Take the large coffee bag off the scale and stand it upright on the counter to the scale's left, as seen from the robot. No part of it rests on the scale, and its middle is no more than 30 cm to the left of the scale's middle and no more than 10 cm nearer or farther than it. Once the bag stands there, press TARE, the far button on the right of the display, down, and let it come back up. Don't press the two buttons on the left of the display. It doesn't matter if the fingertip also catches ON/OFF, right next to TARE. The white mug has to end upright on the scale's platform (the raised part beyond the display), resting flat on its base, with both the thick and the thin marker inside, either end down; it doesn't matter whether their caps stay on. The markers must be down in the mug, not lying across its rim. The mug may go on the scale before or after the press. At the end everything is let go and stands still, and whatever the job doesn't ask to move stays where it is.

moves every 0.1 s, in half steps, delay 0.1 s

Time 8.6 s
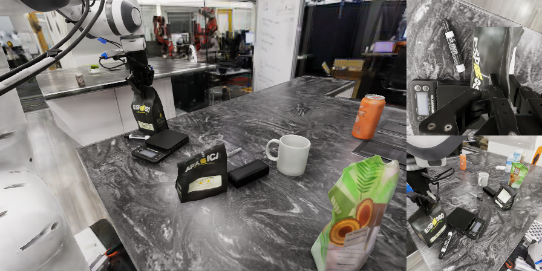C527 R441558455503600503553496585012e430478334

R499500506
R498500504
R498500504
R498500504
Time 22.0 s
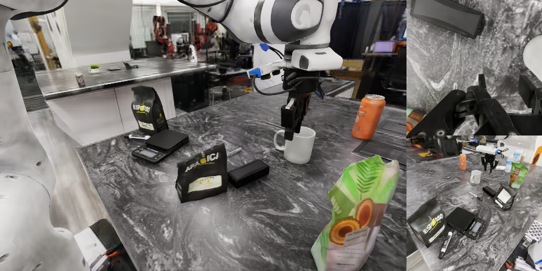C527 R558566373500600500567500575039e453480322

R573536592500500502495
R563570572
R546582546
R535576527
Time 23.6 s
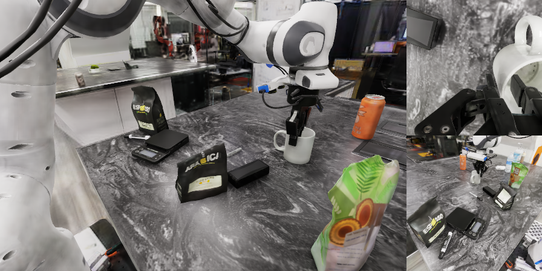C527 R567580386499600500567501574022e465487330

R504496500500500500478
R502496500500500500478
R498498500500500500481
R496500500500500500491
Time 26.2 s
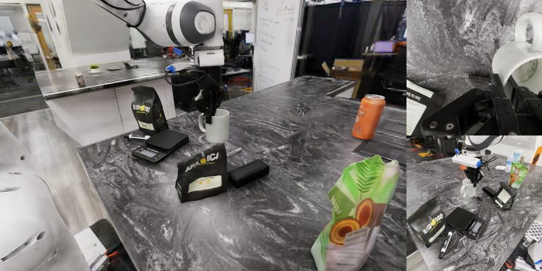C527 R494567407499600496566503575007e426473316

R327486542508502499494
R335490541508502499494
R343494541508502499494
R365506537508504499494
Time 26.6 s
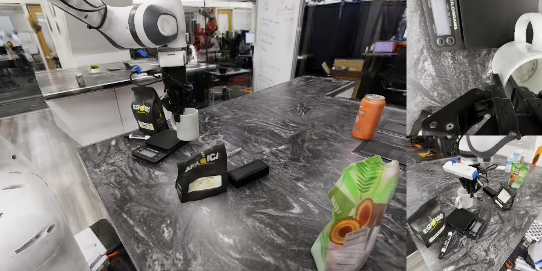C527 R472567413500600496566503575007e419473312

R383516533508504499494
R426522523508504501494
R459524514506502501494
R485514507506502501494
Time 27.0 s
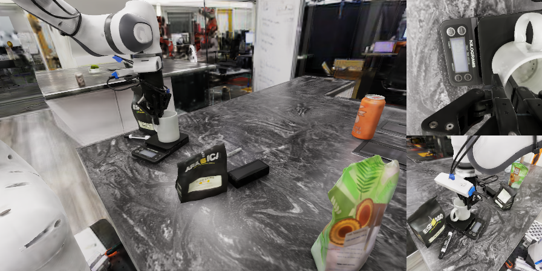C527 R458572416501600497566502575007e416473310

R495502509506502503494
R495500507506502503494
R495500507506502503494
R495500507506502503494
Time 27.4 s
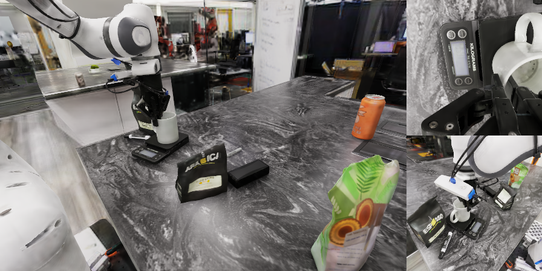C527 R458572416501600498566501575007e416473310

R494500505504502504494
R496498502
hold
hold
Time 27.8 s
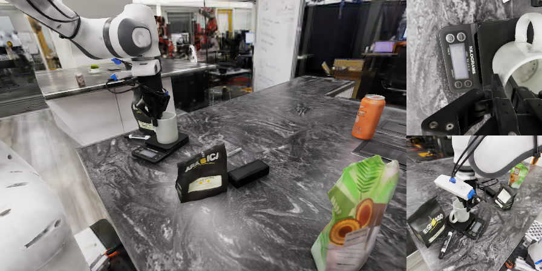C527 R458572417500600499567501574007e415473310

hold
hold
hold
hold
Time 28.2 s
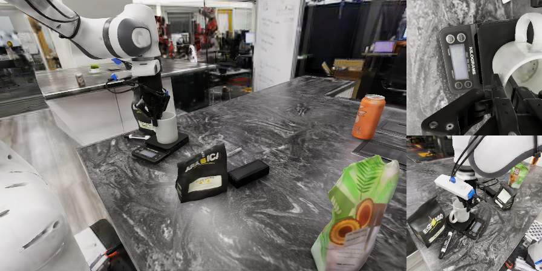C527 R457572417500600500567500574007e415473310

hold
hold
hold
R500498500500500500529
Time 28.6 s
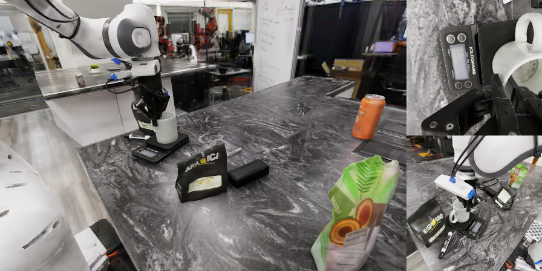C527 R457572417500600500567500575007e415473309

R500498500500500500529
R500498500500500500527
R500500500500502500517
R500504500500502500508
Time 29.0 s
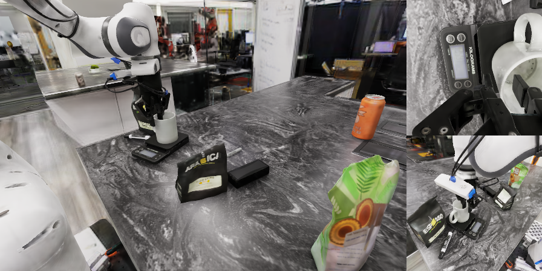C527 R457571417500600500567500575036e415473309

R500506498
R500506498
R500506500
R500504500
hold
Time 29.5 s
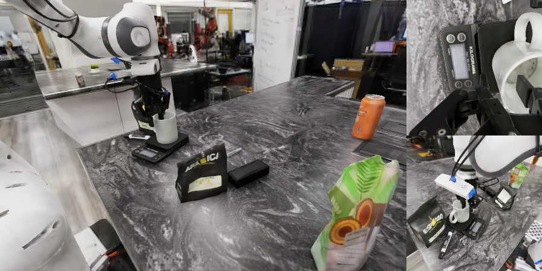C527 R457572416500600500567500575036e414473309

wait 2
R500472502
R500442502
R461426508493492493505
R420418507487482485505
R377450514482474476508
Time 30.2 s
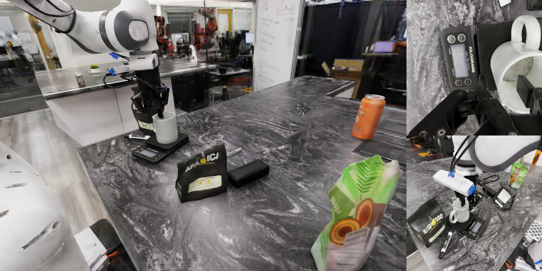C527 R451564418502600499563500577041e412474308

R353484516477468468505
R350516530474464462508
R360532545474464460500
R379540578476464462500
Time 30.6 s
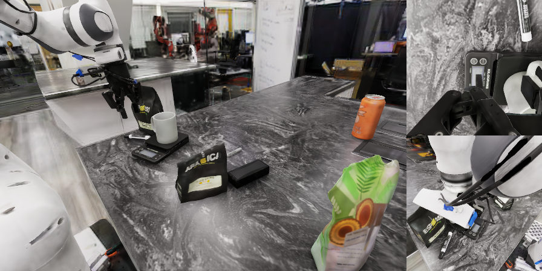C527 R430565421520598492550497586050e411474311

R391544607477464464500
R416558630479466466500
R431576645479468468500
R500500500500500500500
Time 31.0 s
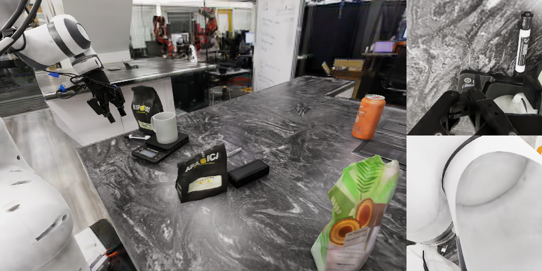C527 R420572429533593488538498593050e416474323

R500500500500500500500
R508494495
R510494497
R508496497
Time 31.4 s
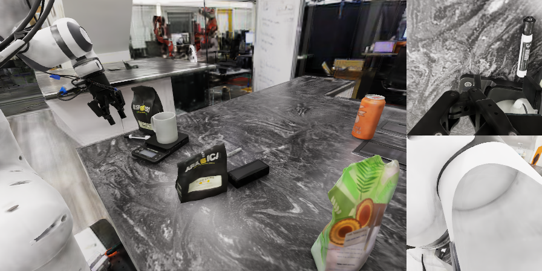C527 R419573429533594487539499592050e417475324

R506494497
R506494499
R506494499
R511512509508494497500
R516530519516488495500
R515546527519484492500
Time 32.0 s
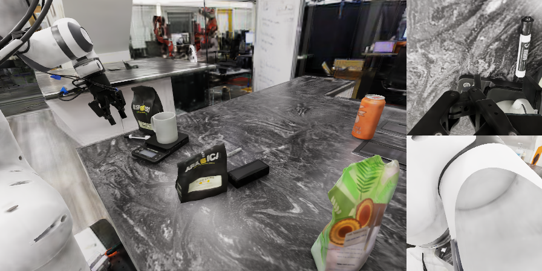C527 R419574430532594491538496592050e417475324

R517554533519480490500
R508550541519482488494
R499546550517484490494
R487542557515486491495
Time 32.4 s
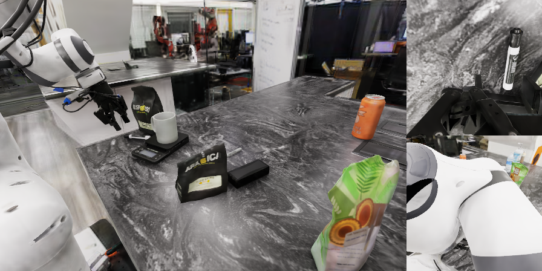C527 R421582436536593505529484595044e417475325

R476544563513488493500
R476536548508492497500
R479526534504494500500
R484514526
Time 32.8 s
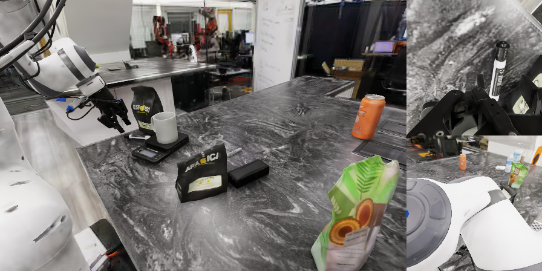C527 R419586440537592510525480595043e419475328

R488504523
R490500521
R490502519
R491504515
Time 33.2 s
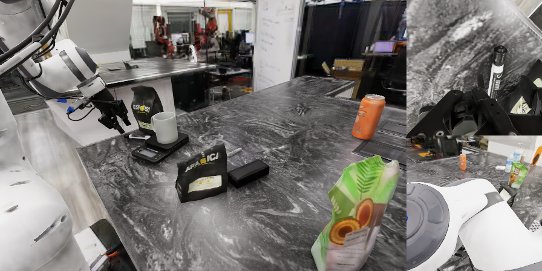C527 R419586442537592511524479595043e420476329

R493506509
R496504504
hold
R504498498
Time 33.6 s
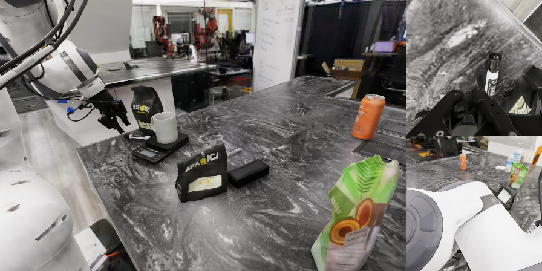C527 R417587444537592511523479595043e421476331

R504496496
R504496496
R504496496
R502496496
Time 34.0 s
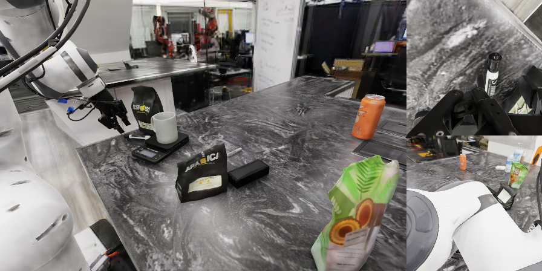C527 R417587443537592511524479595043e422476332

R502498496
R502498498
R502498498
R502496498
R502498498
R502498498
R502498498
R502498498
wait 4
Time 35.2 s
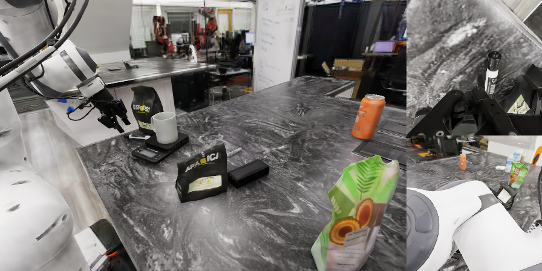C527 R418587443538592511524479595042e422476332

hold
R506526499500502500495
R510550503500504500495
R509558505
R501560510
R493548515500500504491
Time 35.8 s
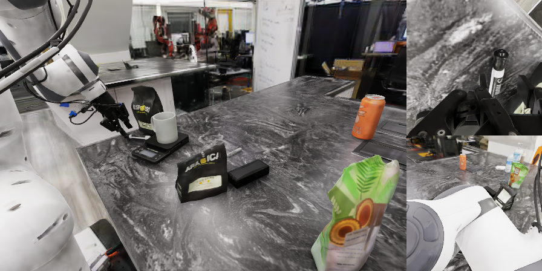C527 R420591442540591509525479595038e423477333

R490532517503500506491
R490520517503500506494
R490512519505500506500
R490510519
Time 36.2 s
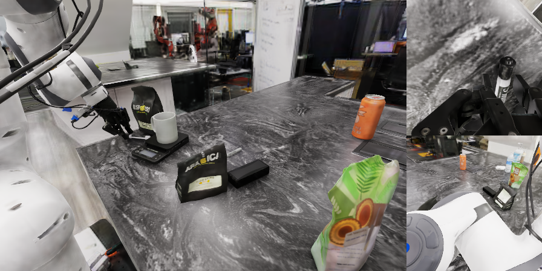C527 R420594442540591508526480594029e424477335

R490510517
R493510515
R495508511
R497504508
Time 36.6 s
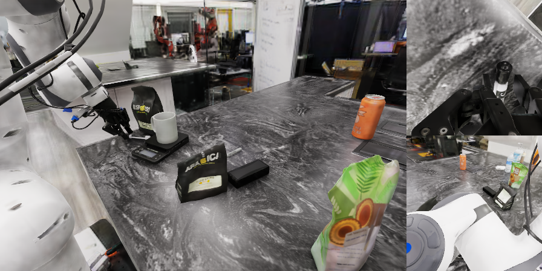C527 R419595443538592510526479594029e425478336

R499500506
R498498504500500500471
R500498502500500498471
R500498498500500498474
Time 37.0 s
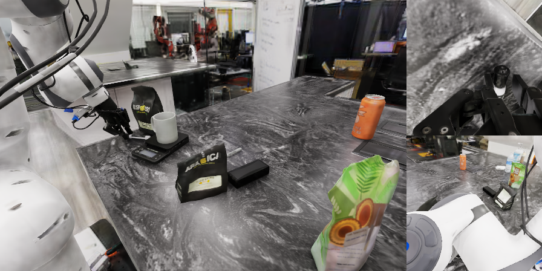C527 R419595444538592511526479594017e425478337

R502498496498500498484
R502498496498500500484
R502498496498500500484
R502498496
R502498496
R502498496
R502498496
R495472490499496508490
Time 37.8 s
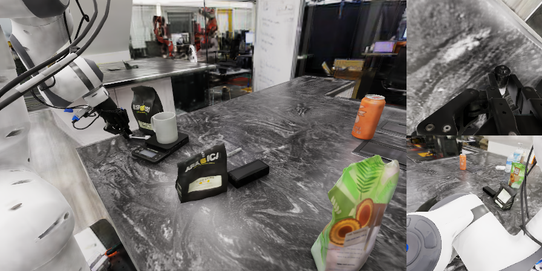C527 R419595444538592510526479594016e425478336

R489448485501494516490
R487424463503484530490
R493408446506474538490
R509406419508464537490
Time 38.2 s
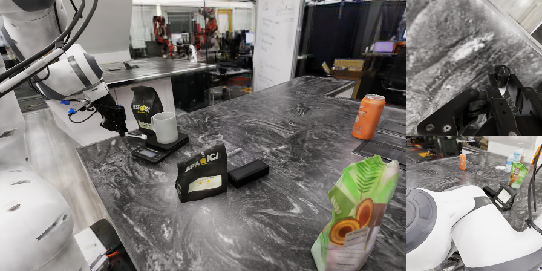C527 R413587440518598509522488597016e419476326

R523410399509460531490
R530414387509458531490
R529414381507458533490
R534406388504460542490
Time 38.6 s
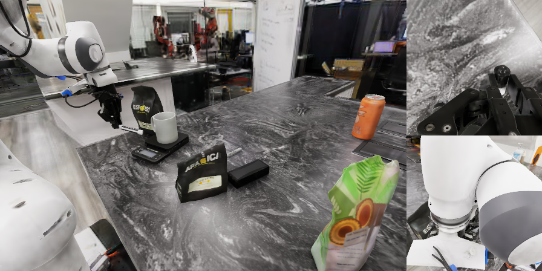C527 R416574427496599511503489599016e412474307

R539396402500464548490
R550388429499472556490
R554384453496480563490
R561378484492488567490
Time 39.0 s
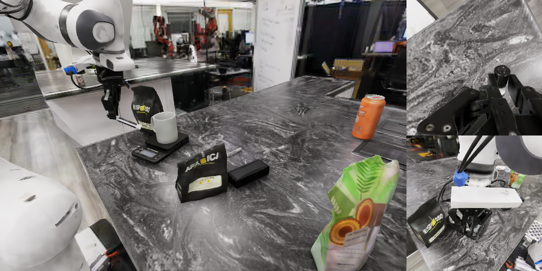C527 R424556414467594507492490599016e414474298

R567376508488494569490
R588380534483498574490
R609386550481500576490
R640426561480500570490
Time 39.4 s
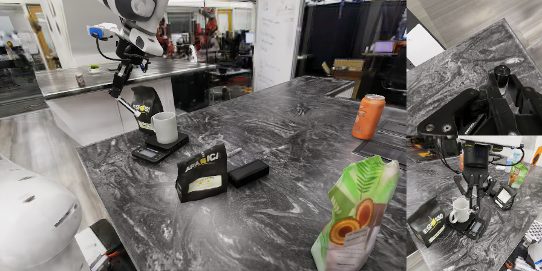C527 R434536414435576501494493600016e425474310

R665464567482500562490
R659514564484500544490
R644546557488498527490
R594540543491498515490
